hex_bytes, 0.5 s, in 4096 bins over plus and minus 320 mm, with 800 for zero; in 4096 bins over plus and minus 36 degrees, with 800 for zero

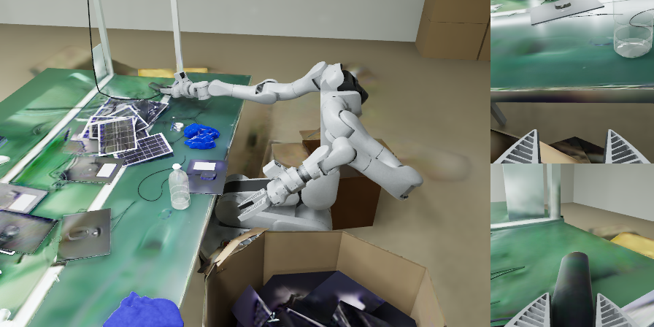R -443 1012 2211, -69 29 66, 69 -2 73, 40. L -9 981 1139, -81 57 -11, -2 16 99, 61. Camera 1037, 0 56 83, 100 0 0

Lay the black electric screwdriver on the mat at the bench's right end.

7F88018057F98117D46AF8008008008008008007C9
